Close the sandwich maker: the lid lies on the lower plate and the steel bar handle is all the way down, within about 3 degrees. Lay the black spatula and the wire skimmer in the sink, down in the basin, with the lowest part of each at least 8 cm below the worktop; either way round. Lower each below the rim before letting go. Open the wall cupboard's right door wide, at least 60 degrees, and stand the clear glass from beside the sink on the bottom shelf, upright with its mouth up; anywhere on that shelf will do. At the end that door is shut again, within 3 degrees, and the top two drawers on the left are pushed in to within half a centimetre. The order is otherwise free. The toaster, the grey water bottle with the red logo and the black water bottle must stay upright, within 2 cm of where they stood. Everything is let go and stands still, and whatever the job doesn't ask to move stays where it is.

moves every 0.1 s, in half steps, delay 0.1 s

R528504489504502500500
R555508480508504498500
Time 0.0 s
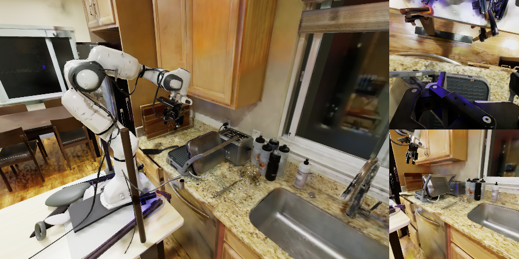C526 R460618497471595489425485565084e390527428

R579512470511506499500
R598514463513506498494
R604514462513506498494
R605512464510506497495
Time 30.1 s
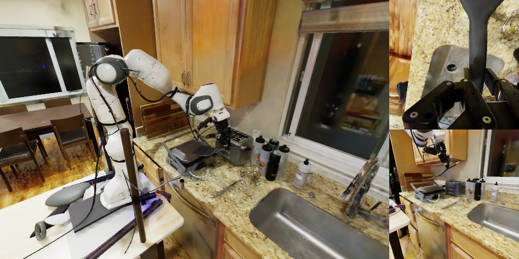C526 R546627456534593485552495585023e415524446

R573510440497512490490
R575510439497512490490
R580510432496514488490
R571508441496512491490
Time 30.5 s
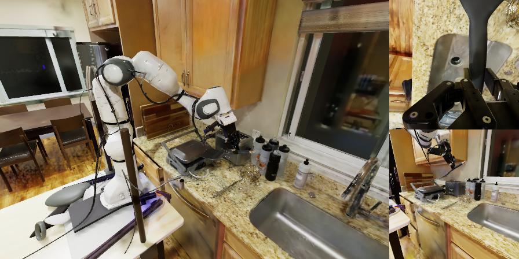C526 R555628448537591482558492581023e423525447

R573510440496514491490
R576508438496514491490
R583508433496514488490
R571508441496512491490
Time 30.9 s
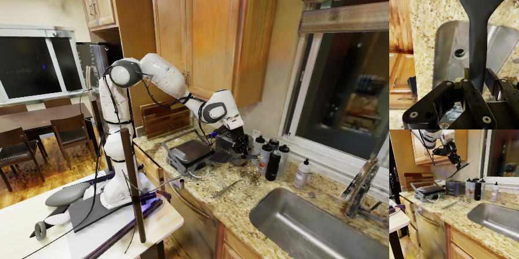C526 R564630440538590479565490576023e431527447

R574510437496512491490
R576508436496514491490
R584508430496514488490
R573506440496512491490
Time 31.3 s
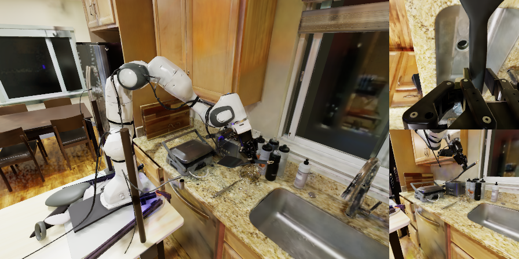C526 R573631431540589476570487570023e439530447

R575508439497512490490
R576510438497514490490
R583510433497516490490
R572508442497512490490
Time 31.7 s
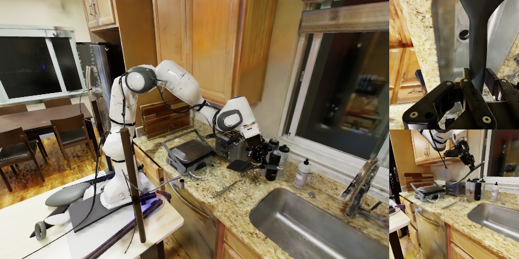C526 R582632423541587472575485565023e447534447

R576510441499512489490
R577510440499514489490
R583508433499516489490
R574508441500514491490
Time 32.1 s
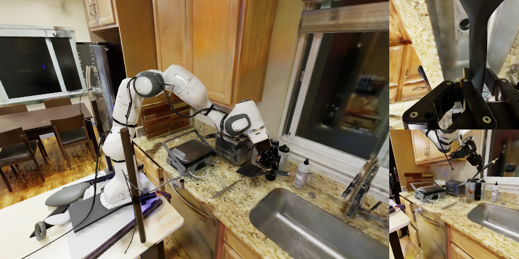C526 R591633414543585469579482559023e455539446

R576512441500514491490
R577518440500516491490
R581520433499518489490
R570518443498514492490
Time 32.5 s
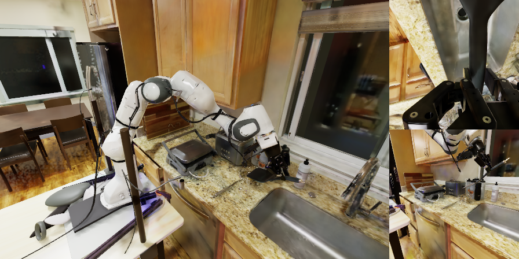C526 R600635406544583466582478552023e462546445

R565534446498514492490
R562548449498514492490
R563562447498516492490
R554552456498512492490
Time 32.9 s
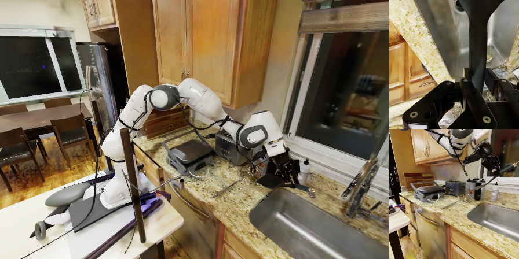C526 R608640399544582463585475546023e470554444

R545564465498510492490
R535572472498508492490
R530582474498506492490
R525568479497504495490
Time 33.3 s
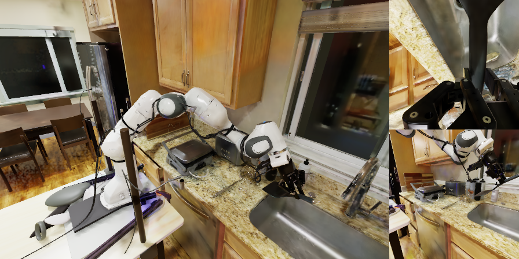C526 R613651394543581460588473540023e476563443

R521572483497504495490
R516574488497504495490
R513582491496504493490
R512568492497504495490
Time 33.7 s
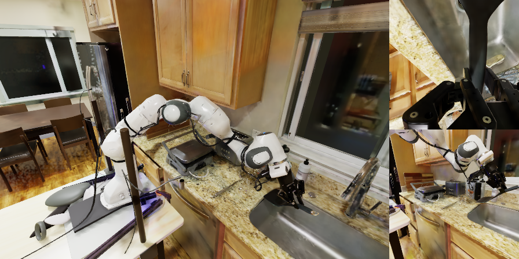C526 R614663392543581459588472537023e480570443

R510572493497504495490
R512574492497504495490
R511582490496504493490
R512568492496502493490
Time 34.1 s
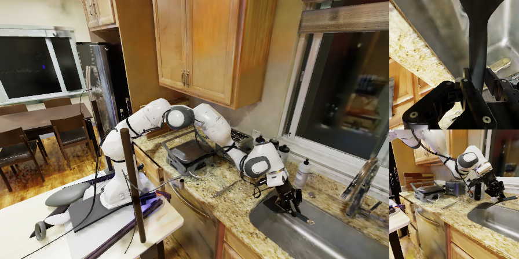C526 R613676392543580458589470534023e484578444

R512574492496502493490
R512576492496502493490
R512582492495504494490
R512568492496502495490
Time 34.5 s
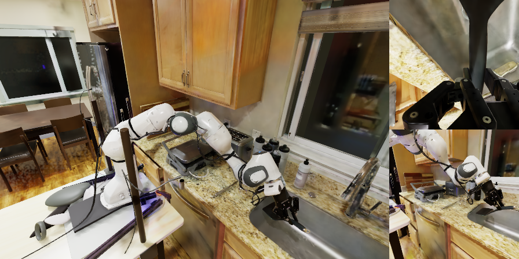C526 R613688391543580457590469532023e486586444

R513572494495502494490
R514576493496502493490
R513584491496504493490
R514570493496502493490
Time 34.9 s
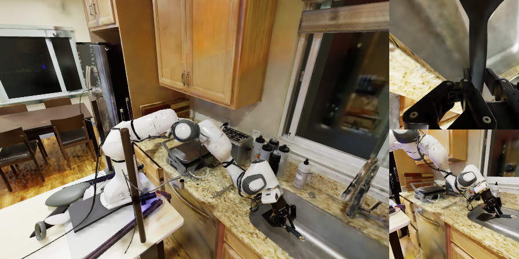C526 R612700391542579456590468529023e488596445

R516574492496502493490
R517574494495502494490
R517576494495500494490
R515566495496500495490
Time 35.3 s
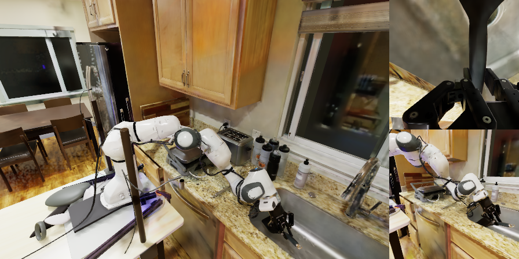C526 R612712390542579455591467527023e488606444

R515558495
R514546493
R515538490
R512530488
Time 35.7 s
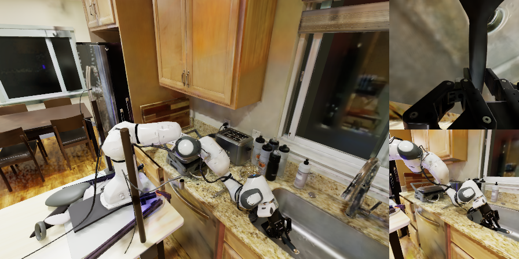C526 R612722391543578455590466527023e488616443

R510524488
R509520491
R509518491
R507516492
